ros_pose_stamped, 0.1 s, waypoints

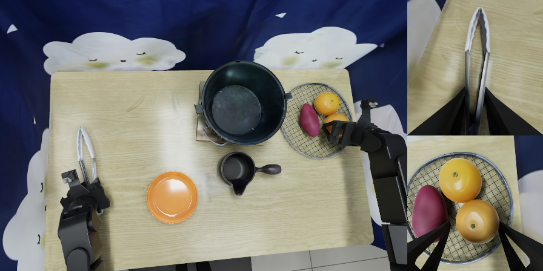R 419 -491 46, 42 2 -91, -12 -99 -8, 87. L 319 280 18, 55 12 -83, 20 -98 0, 32. Camera 334 26 733, 14 -12 -98, -9 -99 10
right_pose: {position: {x: 0.4190, y: -0.4905, z: 0.0464}, orientation: {x: -0.974, y: 0.067, z: -0.216, w: 0.024}}
right_gripper: {position: 0.0869}
left_pose: {position: {x: 0.3189, y: 0.2798, z: 0.0178}, orientation: {x: -0.950, y: -0.098, z: -0.294, w: 0.032}}
left_gripper: {position: 0.0320}

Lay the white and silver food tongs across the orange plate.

right_pose: {position: {x: 0.4189, y: -0.4889, z: 0.0485}, orientation: {x: -0.974, y: 0.068, z: -0.213, w: 0.025}}
right_gripper: {position: 0.0878}
left_pose: {position: {x: 0.3237, y: 0.2797, z: 0.0218}, orientation: {x: -0.948, y: -0.100, z: -0.302, w: 0.034}}
left_gripper: {position: 0.0146}
